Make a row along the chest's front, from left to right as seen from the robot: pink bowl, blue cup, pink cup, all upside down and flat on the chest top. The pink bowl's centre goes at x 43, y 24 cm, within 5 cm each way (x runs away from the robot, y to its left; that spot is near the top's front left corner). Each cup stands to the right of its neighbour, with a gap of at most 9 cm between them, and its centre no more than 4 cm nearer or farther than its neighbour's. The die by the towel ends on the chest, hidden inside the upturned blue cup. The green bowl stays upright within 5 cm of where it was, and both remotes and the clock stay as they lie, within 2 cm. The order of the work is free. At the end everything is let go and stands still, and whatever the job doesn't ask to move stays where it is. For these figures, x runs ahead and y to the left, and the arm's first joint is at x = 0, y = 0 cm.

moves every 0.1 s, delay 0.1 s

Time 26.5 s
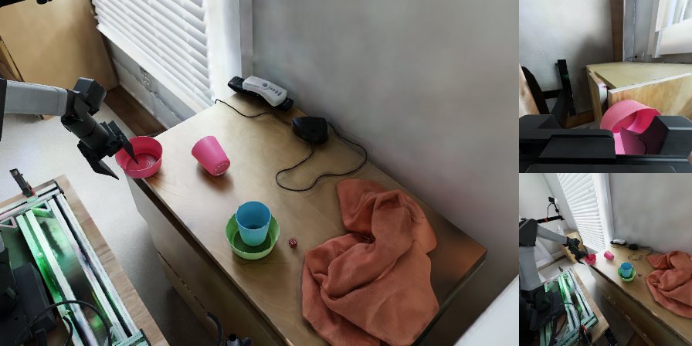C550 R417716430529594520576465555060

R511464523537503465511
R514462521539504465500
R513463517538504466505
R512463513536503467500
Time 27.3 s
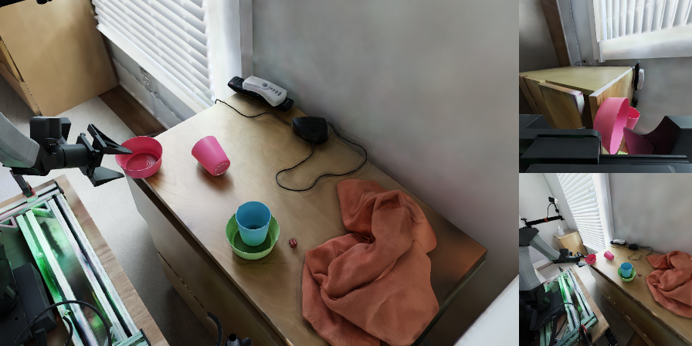C550 R418712433568550553542414528073

R510489497511502484500
R512485502511502486500
R513484502509502489500
R514487502507502491500
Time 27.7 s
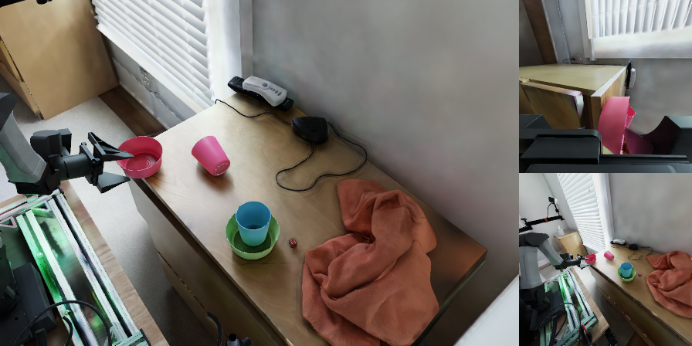C550 R420715433574536557528407522073

R513487500506503493500
R512488500505503494500
R508488501504502495500
R505488501504502495500
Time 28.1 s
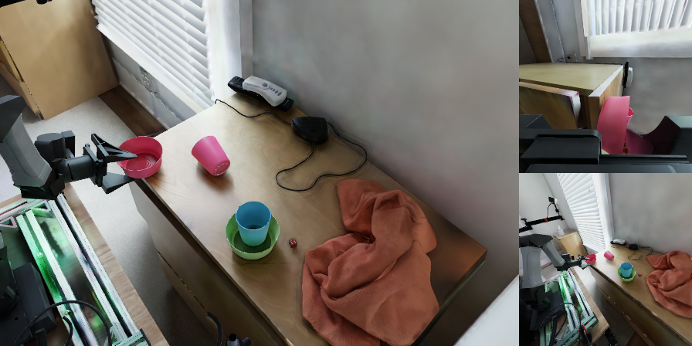C550 R422716433576532557525405521073

R505488500504502496500
R504489498503502496500
R504489498503502496500
R504490497503502496500
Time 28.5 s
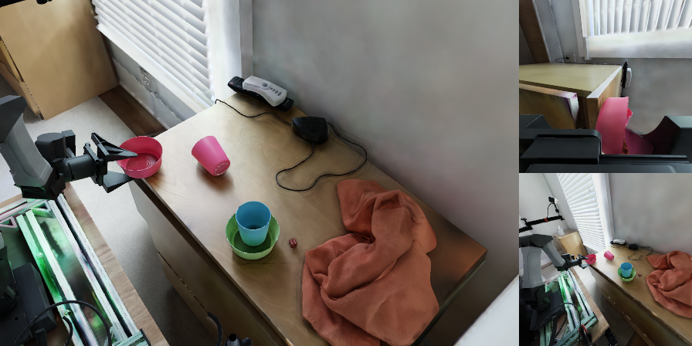C550 R423715434576531557524405520073

R504491497502502497500
R503495497
R502498496
R501499497
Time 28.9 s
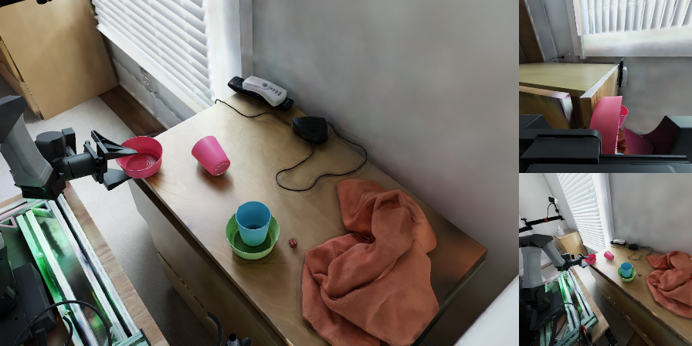C550 R423713434578527557521404517073

R500500498
R500501498
R500501498
R500501498
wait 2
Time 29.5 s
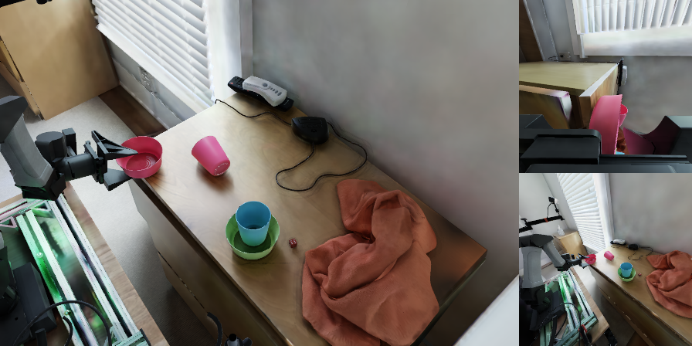C550 R424713433578527557521404517073

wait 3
R499499500
R499498499499500501500
R500493499
R500487500
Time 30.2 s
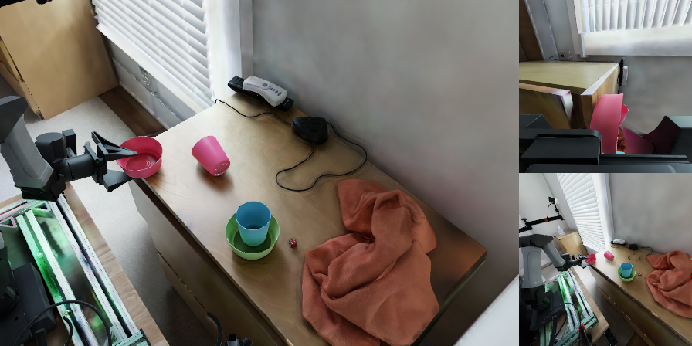C550 R424713433578527556521404518073

R501485501501500500500
R501486502
R500493501
R500496500
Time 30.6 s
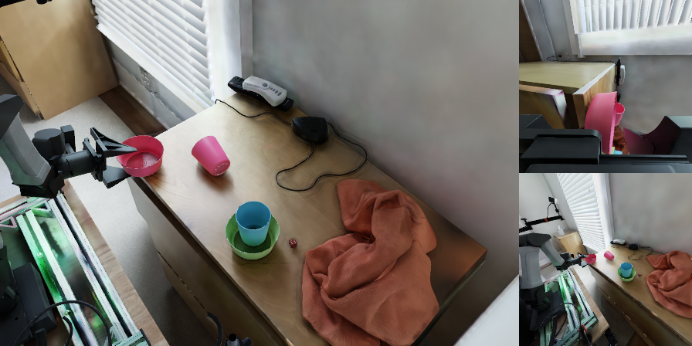C550 R424709433578526557521404516073

R500496500499499501481
R500496500499499501481
R499495501499499501472
R499496502500499501488
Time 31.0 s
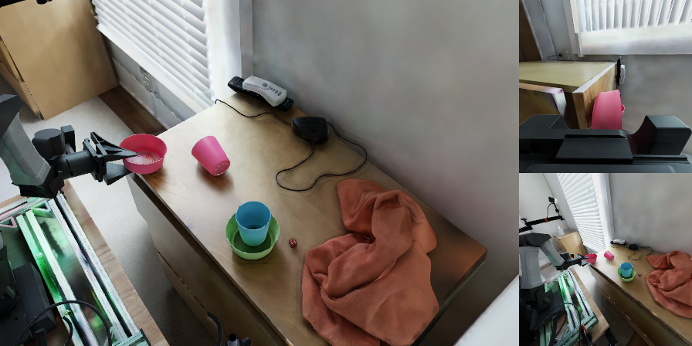C550 R424709432578527556521404517047

R498498502499499501460
R498500502498499501460
R499501502497498501460
R500499503497498501460
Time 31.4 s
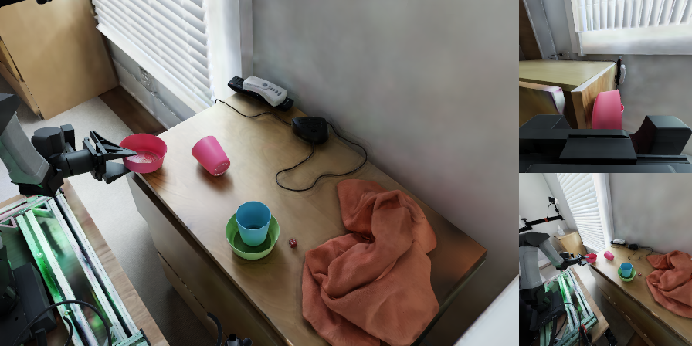C550 R424708432578528556521404518044

R504492506499499502490
R508486508501500503490
R511479511509503508490
R512475515517506512490
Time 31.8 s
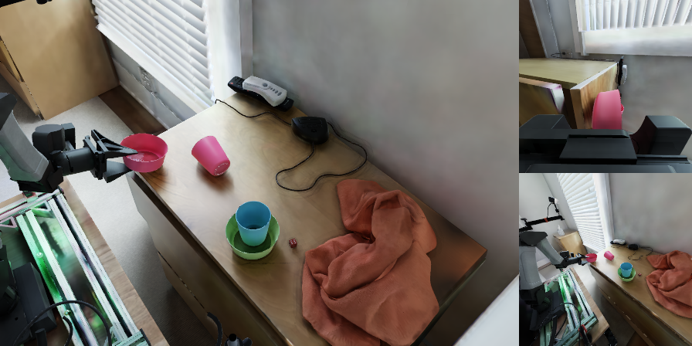C550 R425707432577531555522405522044

R510476518527509518490
R507479518534511523490
R504484517539513528490
R501487517543515531490
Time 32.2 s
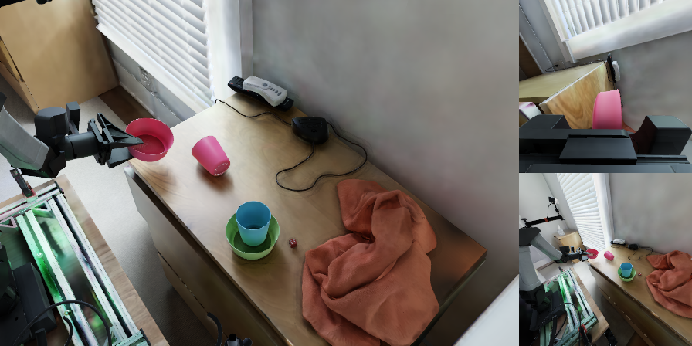C550 R429699435578529555538408495044

R500487519547515533490
R499487520549516533490
R499488520550516534490
R500488521550516534490
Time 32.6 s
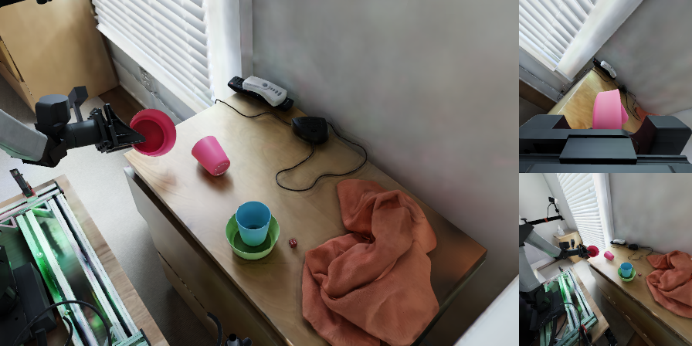C550 R430696437579528554557433452044

R500487522551515534490
R501485523552515533490
R501484524553515533490
R501483525554514533490
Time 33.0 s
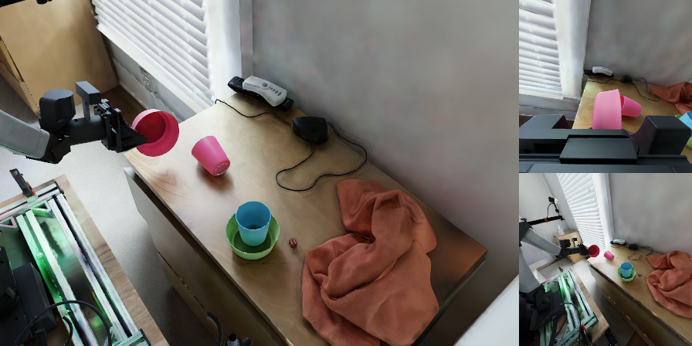C550 R431694440580527553559480421044

R501483525555514532490
R502482524556514532490
R502481523558514531490
R503483521559514531490
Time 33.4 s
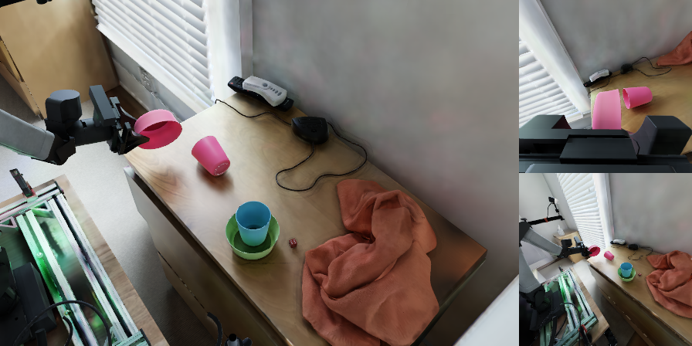C550 R431694443581527552545527415044

R503491518558513531490
R503500515556512531490
R502513510552511531490
R500521505548511530490
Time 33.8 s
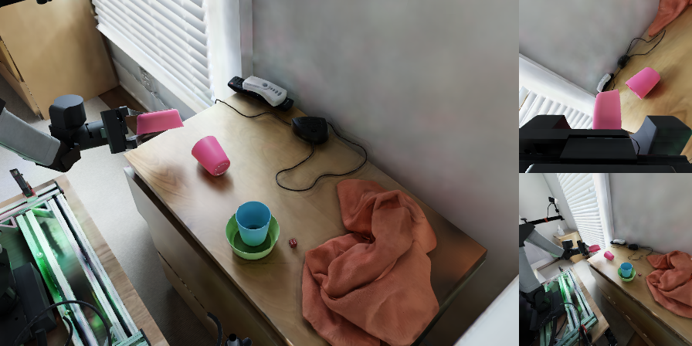C550 R433691448583521552516580442044

R500521502542510526490
R501519500536509522490
R501512499528507516490
R502508499521505511490
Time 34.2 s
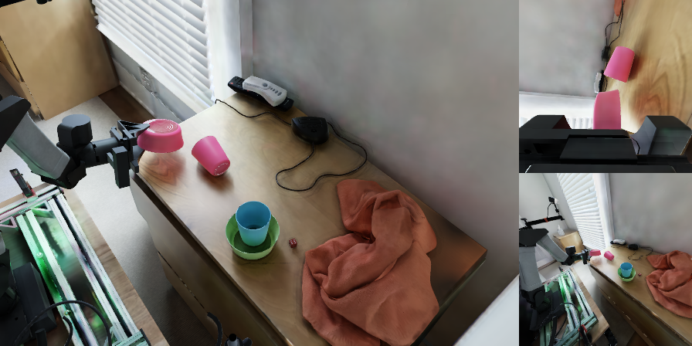C550 R432700447582525551489595471043

R502503500515503506490
R502501501511502503490
R501502500507501502490
R501504500505501501490
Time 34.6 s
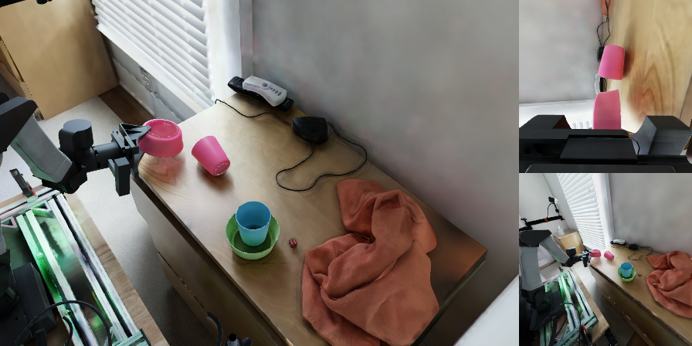C550 R433700447583524551483597483043

R501505500504501501490
R501505500504501500490
R501504500503500500490
R501501500
